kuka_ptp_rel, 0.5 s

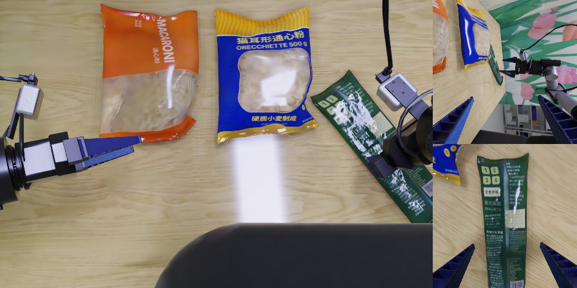R joints -24 -69 37 -116 -58 68 -79, 314 -280 60, 20 14 -97, 58 -81 0, 102. L joints 7 29 13 -104 107 81 93, 284 144 191, 30 -93 -23, -6 -26 96, 102. Camera 142 22 870, 20 0 -98, -1 -100 0

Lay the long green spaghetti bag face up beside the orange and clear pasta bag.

R: PTP_REL {A1 -0.05, A2 5.25, A3 3.31, A4 6.64, A5 4.28, A6 -3.08, A7 -1.98}
R: GRIP(103.0)
L: GRIP(103.4)
